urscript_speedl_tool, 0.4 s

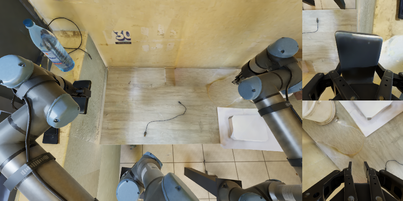R 499 679 372, 8 99 11, -63 14 -77, 31. L -305 583 225, 0 98 18, -100 0 -1, 80. Camera 991, 3 94 34, 100 -3 0

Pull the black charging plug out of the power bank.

speedl(in_tool([0.016, -0.023, -0.024, 0.00, 0.00, 0.00]), a=5) # right
rq_move(162) # right
speedl(in_tool([-0.004, 0.042, -0.025, -0.01, 0.00, -0.01]), a=5) # left
rq_move(138) # left
